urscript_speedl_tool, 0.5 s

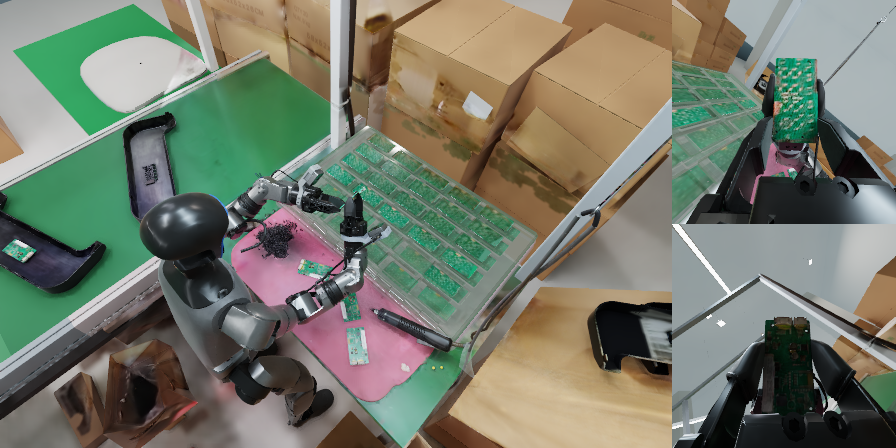R 43 727 564, -2 -78 63, 35 58 73, 47. L 9 756 557, 92 -9 -37, -34 -60 -72, 47. Camera 1000, 0 83 56, 100 0 0

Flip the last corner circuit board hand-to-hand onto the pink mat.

speedl(in_tool([0.002, -0.001, 0.000, 0.00, 0.01, 0.00]), a=5) # right
rq_move(136) # right
speedl(in_tool([0.000, 0.002, 0.000, -0.01, 0.00, 0.00]), a=5) # left
rq_move(77) # left
